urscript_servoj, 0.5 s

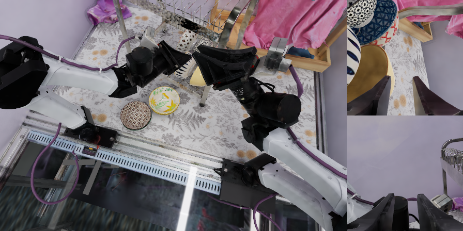R joints 41 53 22 69 -21 26, 169 -47 386, 30 76 58, 95 -28 -13, 24. L joints -48 83 31 44 -20 -63, 309 15 196, 89 -45 -10, -16 -50 85, 23. Camera -135 -64 705, 39 11 -91, 26 -96 0
servoj([0.7198, 0.9239, 0.3884, 1.2035, -0.3651, 0.4622]) # right
rq_move(187) # right
servoj([-0.8304, 1.4412, 0.5357, 0.7685, -0.3481, -1.1026]) # left
rq_move(192) # left

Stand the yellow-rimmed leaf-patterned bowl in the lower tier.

rq_move(188) # right
servoj([-1.0835, 1.3400, 0.6122, 0.2445, -0.6638, -0.9609]) # left
rq_move(189) # left
